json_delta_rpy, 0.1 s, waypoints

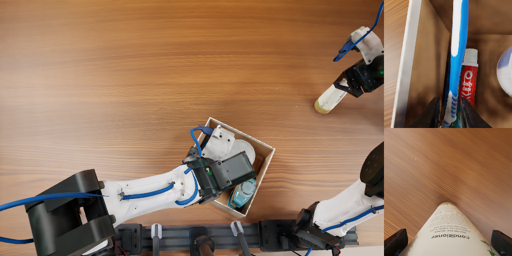R 363 -374 170, 31 24 -92, 53 -85 -4, 71. L 194 -12 77, 55 -1 -84, -35 -91 -22, 20. Camera 3 22 890, 31 -1 -95, -3 -100 0

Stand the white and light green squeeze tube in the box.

{"right": {"position": {"x": -1.3, "y": 43.0, "z": 72.8}, "rotation": {"roll": -2.5, "pitch": -6.1, "yaw": 4.6}, "grip": 0.32}, "left": {"position": {"x": 3.3, "y": -25.7, "z": 83.8}, "rotation": {"roll": -5.9, "pitch": -2.3, "yaw": 0.2}, "grip": 0.19}}
